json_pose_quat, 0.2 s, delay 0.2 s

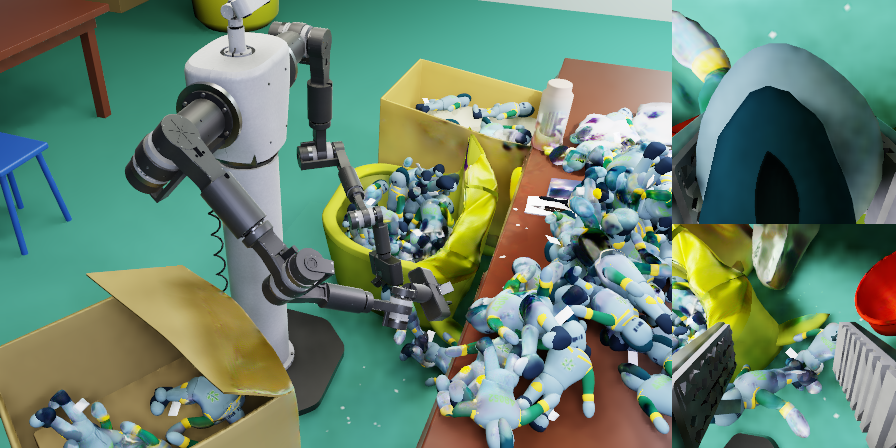R 599 -19 490, 24 77 -59, 60 -59 -53, 46. L 408 138 308, 24 -18 -95, -69 65 -30, 45. Camera 824 -1538 1767, -28 78 -56, 94 34 0
{"right": {"position": [0.599, -0.019, 0.490], "rotation": [0.380, -0.858, -0.242, -0.247], "gripper": 0.046}, "left": {"position": [0.408, 0.138, 0.308], "rotation": [0.074, -0.394, 0.907, -0.132], "gripper": 0.045}}

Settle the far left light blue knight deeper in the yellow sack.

{"right": {"rotation": [0.380, -0.858, -0.242, -0.246], "gripper": 0.044}, "left": {"position": [0.404, 0.133, 0.289], "rotation": [0.096, -0.377, 0.913, -0.124], "gripper": 0.000}}
